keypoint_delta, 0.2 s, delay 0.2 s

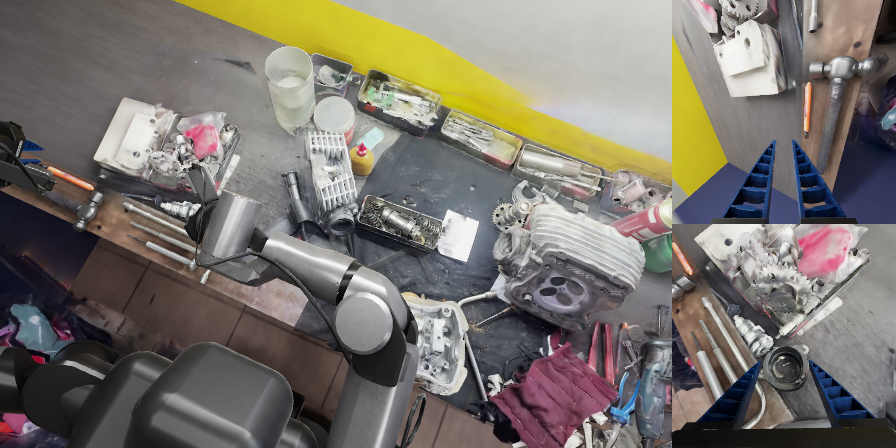R -249 971 301, -32 86 39, 86 9 50, 68. L -587 877 397, 16 90 42, -41 44 -80, 22. Camera 1004, 0 96 28, 100 0 0

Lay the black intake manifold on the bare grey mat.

R501456499496500498503500502 L500500500498502496502499504
